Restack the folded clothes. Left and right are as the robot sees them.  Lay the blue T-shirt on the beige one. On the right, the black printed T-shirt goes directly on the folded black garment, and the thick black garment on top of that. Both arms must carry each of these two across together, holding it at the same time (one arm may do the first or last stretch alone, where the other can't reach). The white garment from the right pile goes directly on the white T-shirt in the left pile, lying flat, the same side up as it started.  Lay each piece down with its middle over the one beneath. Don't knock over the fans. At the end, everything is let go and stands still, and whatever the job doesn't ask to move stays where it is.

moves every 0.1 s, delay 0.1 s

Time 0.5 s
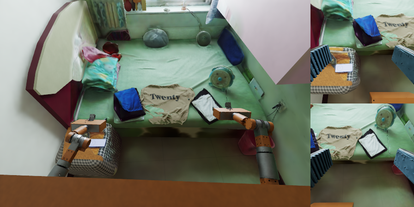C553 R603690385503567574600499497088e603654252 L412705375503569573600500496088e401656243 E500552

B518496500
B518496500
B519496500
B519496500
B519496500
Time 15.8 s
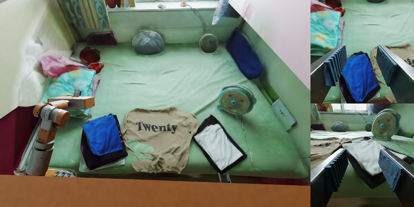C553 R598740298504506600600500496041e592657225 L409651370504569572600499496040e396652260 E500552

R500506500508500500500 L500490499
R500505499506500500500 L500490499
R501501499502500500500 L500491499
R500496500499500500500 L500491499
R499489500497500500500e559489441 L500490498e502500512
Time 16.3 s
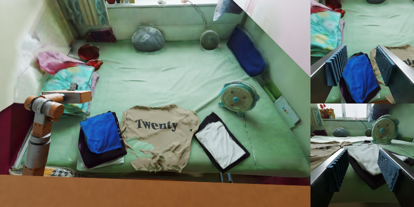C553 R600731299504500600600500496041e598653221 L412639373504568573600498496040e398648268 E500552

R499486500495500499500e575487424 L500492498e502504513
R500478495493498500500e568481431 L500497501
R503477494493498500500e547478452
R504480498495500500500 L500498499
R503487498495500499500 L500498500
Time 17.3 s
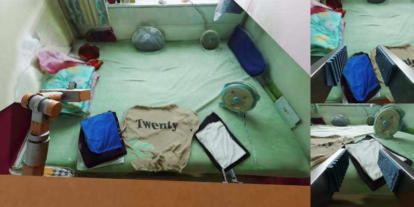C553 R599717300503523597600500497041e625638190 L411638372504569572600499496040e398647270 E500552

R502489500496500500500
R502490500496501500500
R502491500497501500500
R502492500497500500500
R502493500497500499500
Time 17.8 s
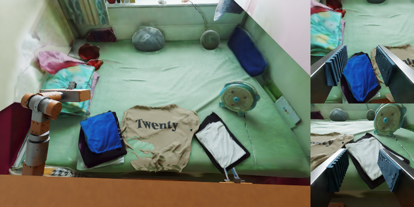C553 R599712300502531595600500497041e628634183 L411638372504569572600499496040e398647270 E500552

R502493500498501499500
R502494500498501500500
R502494500498500500500
R503495501498500500500
R503496500
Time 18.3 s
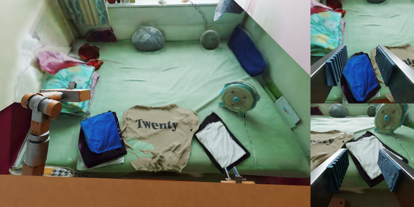C553 R599709301502535593600501498041e628631180 L411638372504569572600499496040e398647270 E500552

R502496500499501499500
R502497500
R502497500499501500500 Le505502500
R502497500 Le506502500
R502497500499501500500
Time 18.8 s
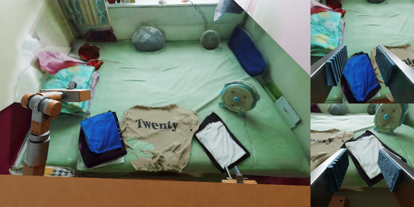C553 R599707301503538592600500497041e627630178 L412638372504569572600499495040e398647270 E500552

R502497500498500499500
R502497500
R503497500499501500500
R502497500
R502497501499501500500
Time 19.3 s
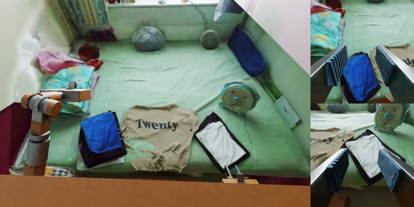C553 R599705301502540591600500497041e626629176 L412638372504569572600499495040e399647270 E500552

R502498500
R503499500
R503500500
R502500500
R502501500
R502501500
R502501500
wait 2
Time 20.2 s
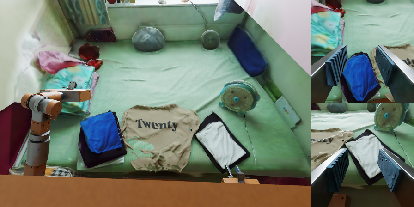C553 R599704301503541591600500497041e625629175 L412638372504569572600499495040e399647270 E500552

hold
R501502501499500500500e498501500
R503508504497500503500e499503503
R507516509495501506500e501506508
R511524513493502509500e503509514
R515528516490503512500e505510518
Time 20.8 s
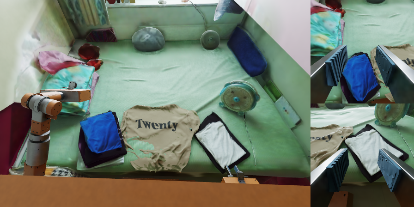C553 R601711303500548587599510495041e625631178 L412638372504569572600499495040e399647270 E500552

R519531517488504514500e506511521
R522532518487506515500e506512524
R526531518486509516500e506512527
R527529517485511518500e508511529
R528526515484512518500e508511530
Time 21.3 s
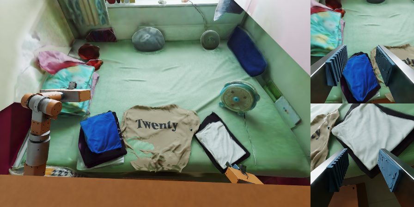C553 R614730311490570571588539473041e629637192 L412638372504569572600499495040e399647270 E500552

R527521514483514519500e508509531
R526516512483515519500e508508531
R524510510484515517500e507507529
R520506508485514516500e506505527
R517502507487514515500e506504525
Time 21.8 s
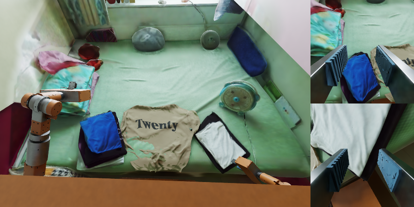C553 R625738314481583552563551441041e633640205 L412638372504569572600499495040e399647270 E500552

R514499505488513513500e505503521
R509498504490510510500e504502518
R507497504493507508500e503501514
R504498502496504504500e502501508
R502499501e501500503
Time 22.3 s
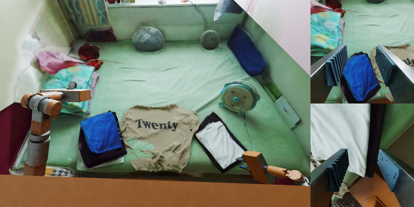C553 R630737316473586542541550424041e635641213 L412638372504569572600499495040e399648270 E500552

hold
hold
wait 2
L501505500499500501500e502501499
L505520499495501504500e504502497
L510540498491504509500e506503494
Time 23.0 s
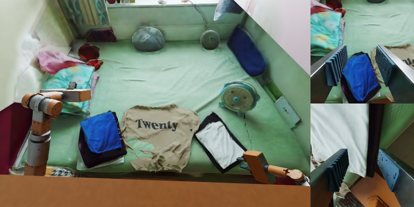C553 R630737316473587542541550424041e635641214 L413643372502572569600504494040e401648269 E500552

L514557494487507513500e509505491
L518571488483509517500e512505489
L521580482481511520500e514506488
L523584474480514522500e515506486
L523582466480517524500e516506485
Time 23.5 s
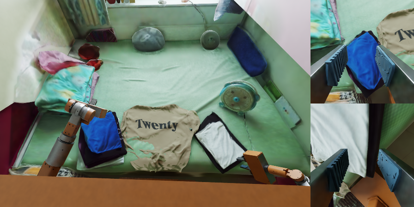C553 R630737316473587542541550424041e635641214 L421678364485587548591531472040e406650264 E500552

L522578460481519525500e517506484
L521570458482521524500e516505484
L520562457483522523500e516504486
L517552460485521522500e516503487
L515542464487519519500e514502488
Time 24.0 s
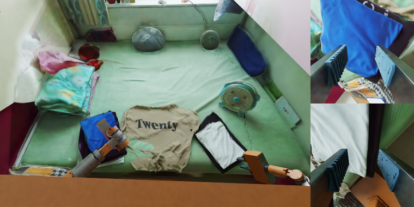C553 R630737316473587542541550424041e635641214 L431716341457585531547551428040e414652256 E500552

L513531470490517516500e511502490
L509521478493513512500e508502492
L505513487496508506500e504501495
L502505495499503502500e501501497
hold
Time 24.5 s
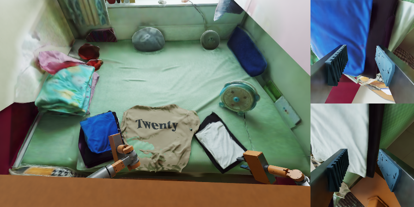C553 R630737316473587542541550424041e635641214 L434724333450580532527550417040e418653253 E500552

hold
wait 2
R499502501 L499501501
R499503501 L499502501
R499503502 L499503501
R499503502 L498503501
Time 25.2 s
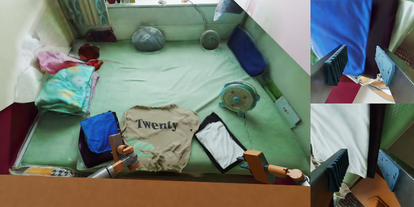C553 R630737316473586543541550424041e635642214 L434724333450580532526550417040e418653253 E500552

R499503502 L498503501
R499503501 L498503501
R499503501 L498503501
R499503502 L498503502
R499502501 L499502501
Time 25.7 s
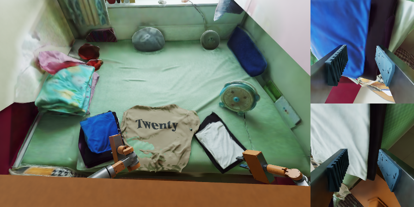C553 R630738317473586543541550424041e634642216 L434726333450580532526549417040e418653253 E500552

R499503501 L499502501
R499504501 L498503501
R499503502 L498503502
R499503502 L498503502
R499503502 L498503502
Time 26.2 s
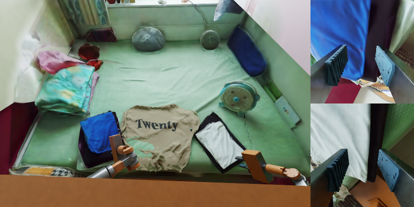C553 R630740318474587543541550424041e634643217 L433727334450580532526549417040e418653253 E500552

R499502501 L498502501
R499502501 L498502500
R499503501 L499503501
R499503502 L498503502
R499503501 L498503502
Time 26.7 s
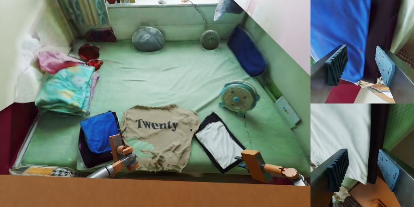C553 R630741319474587543541550424041e633643218 L432728334450580532526549417040e417653254 E500552

R499504501 L498503501
R499503501 L498502501
R499502501 L498502501
R499503501 L498503501
R499503502 L498503501
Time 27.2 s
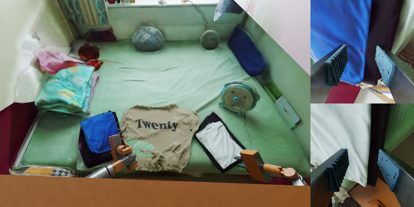C553 R629743319474587542541550424041e632644219 L432730334450580532526549417040e417653254 E500552

R498503502 L498503501
R498503502 L498503502
R499502501 L498503501
R500502501 L498502501
R499504501 L498503501
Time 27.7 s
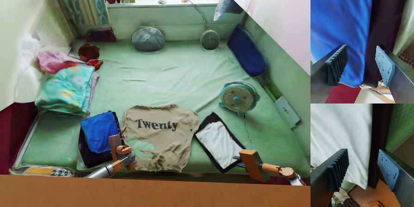C553 R629744320474587542541550424041e632644220 L431731335450580532526549417040e417653255 E500552

R499504502 L498503502
R499503501 L498503502
R499503502 L498503501
R499503501 L498502501
R499502501 L498502501
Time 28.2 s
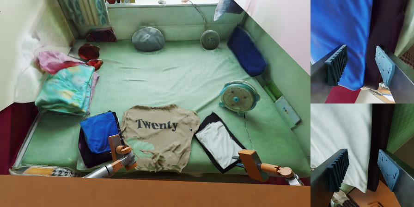C553 R629746321474587542541550424041e631645222 L430732336450580532526549417040e416653255 E500552

R499503501 L498503501
R498503502 L498503501
R498503502 L498503501
R499503501 L498503501
R499503501 L498502502
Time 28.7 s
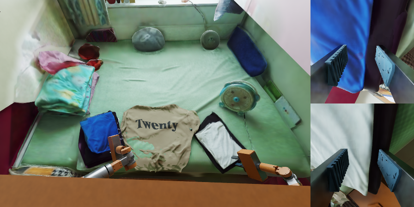C553 R628747321474587542541550424041e630645223 L429734336450580532526549417040e416652256 E500552

R499503502 L498502502
R499503502 L499502501
R499503501 L499503501
R499503501 L498503501
R499502501 L498502501
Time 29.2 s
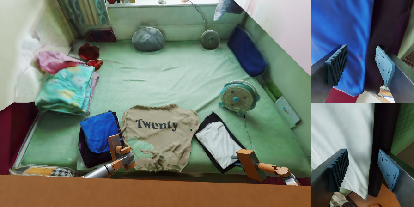C553 R628749322474587542541550424041e629646224 L428735337450580532526549417040e416652256 E500552

R499502501 L498502501
R499503501 L498503501
R499502501 L498503501
R500500500 L500500500
R500500500 L500500500
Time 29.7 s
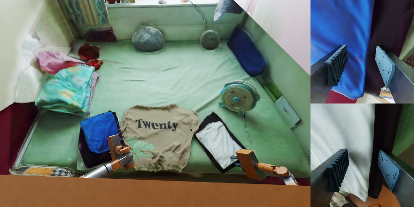C553 R627749322474587542541550424041e629646225 L428736337450580532526549417040e416652257 E500552

hold
hold
L499501501
L499502501
L499502501
L500500500
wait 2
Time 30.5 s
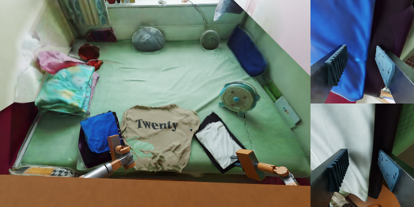C553 R627749322474587542541550424041e629646225 L428736337450580532526549417040e416652257 E500552

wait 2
R500500500500500500460 L500501500500500500461
R500500500500500500460 L500501500500500500461
R500500500500500500470 L500500501500500500472
R500500500500500500482 L500500501500500500484
R500501500500500500492 L500500500500501500492
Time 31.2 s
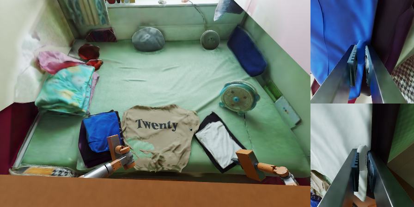C553 R627749322474587542541550424009e629646225 L428736337450581532526549417010e416652257 E500552

R500501500500500500492 L500500500500500500492
R500500500500500500492 L500501500500500500492
hold
R500502501
R499503501
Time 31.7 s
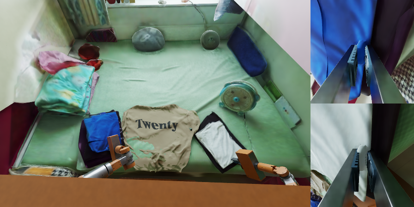C553 R627750322474587542542550424009e629646225 L428736337450581532526549417009e416652257 E500552

R499503501
R500500500
R500500500
hold
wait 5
R500496501 L500496501
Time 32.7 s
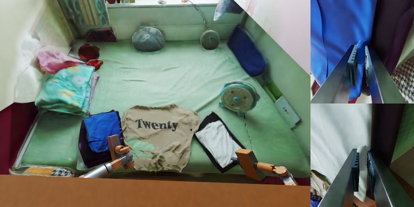C553 R627750323474586543541550424009e629646226 L428736337450581532526549417009e416652257 E500552

R499492502 L501492501
R498483504 L502482504499499499492
R497475506 L503474507
R495467511 L502467513500499498492
R493462515499500499492 L501462517500499497492
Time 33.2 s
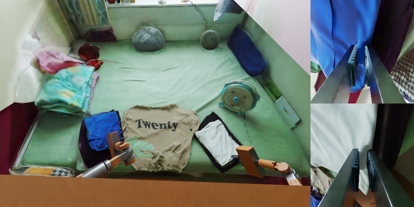C553 R625739326474587542541550424009e631645225 L429726340451582530527547416009e415652259 E500552

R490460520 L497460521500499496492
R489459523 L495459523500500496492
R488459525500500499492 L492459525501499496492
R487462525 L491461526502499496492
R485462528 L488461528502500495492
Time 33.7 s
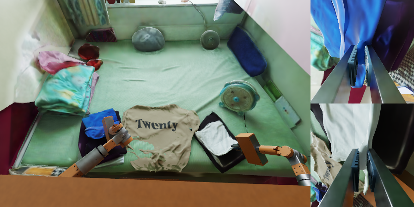C553 R619718337475588540541548422009e635643230 L426704352457585530531545416009e413650266 E500552

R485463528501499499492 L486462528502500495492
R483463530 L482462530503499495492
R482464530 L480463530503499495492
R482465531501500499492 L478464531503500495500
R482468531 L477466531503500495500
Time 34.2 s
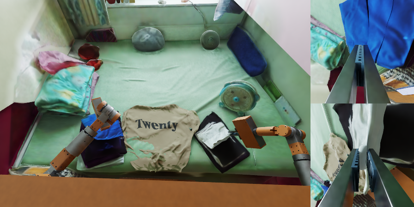C553 R610698353476588540542547422009e634643243 L416683369467588534537545419000e408645278 E500552

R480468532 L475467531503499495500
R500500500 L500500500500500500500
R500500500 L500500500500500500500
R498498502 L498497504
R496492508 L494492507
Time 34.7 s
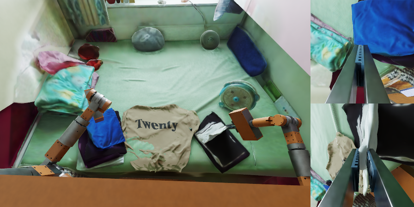C553 R607693359477588541543548423009e632643250 L412677376469588536539546420000e405643283 E500552

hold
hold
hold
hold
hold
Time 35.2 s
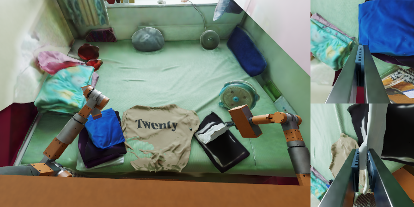C553 R607694358477588541543547423009e632642251 L412677375469588535539546420000e404642284 E500552

hold
hold
hold
hold
L500501500500500500538
L500500500500500500538
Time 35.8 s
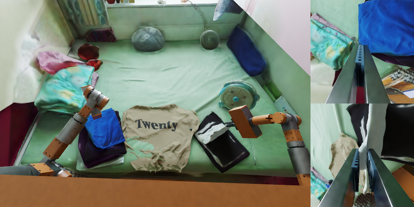C553 R607694358477588541543547423009e632642251 L412677375469588535539546420014e404642284 E500552

L500500500500500500530
L500500500500500500518
L500500500500500500506
hold
hold
